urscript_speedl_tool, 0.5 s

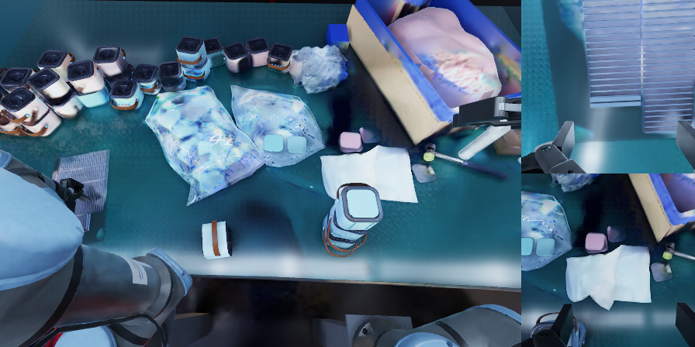R 358 347 265, 0 88 47, 100 1 -3, 87. L -507 726 230, 0 100 0, -15 0 99, 87. Camera 768, -1 89 45, 100 1 0

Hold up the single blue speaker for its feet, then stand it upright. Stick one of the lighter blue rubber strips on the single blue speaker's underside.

speedl(in_tool([0.023, -0.287, 0.164, 0.25, -0.73, -0.18]), a=5) # right
rq_move(1) # right
speedl(in_tool([0.000, 0.000, 0.000, 0.00, 0.00, 0.00]), a=5) # left
rq_move(1) # left
